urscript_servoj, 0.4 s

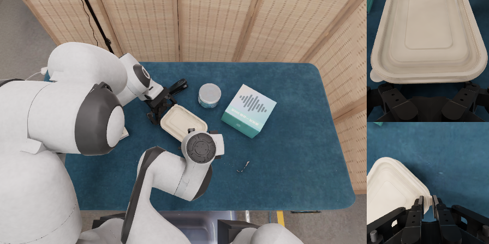R joints -47 -43 101 -154 84 151 17, 348 -14 83, 27 4 -96, -95 -16 -28, 14. L joints -7 38 2 -112 -42 118 106, 485 86 13, -40 -55 -74, -81 58 0, 81. Camera 142 6 844, 37 2 -93, 6 -100 0
servoj([-0.8257, -0.7466, 1.7704, -2.6925, 1.4674, 2.6350, 0.3052]) # right
rq_move(214) # right
servoj([-0.1202, 0.6610, 0.0323, -1.9629, -0.7368, 2.0517, 1.8576]) # left
rq_move(11) # left

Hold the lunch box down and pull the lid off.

servoj([-0.8163, -0.7457, 1.7588, -2.6957, 1.4580, 2.6323, 0.3107]) # right
rq_move(255) # right
servoj([-0.1202, 0.6610, 0.0323, -1.9629, -0.7368, 2.0520, 1.8598]) # left
rq_move(45) # left
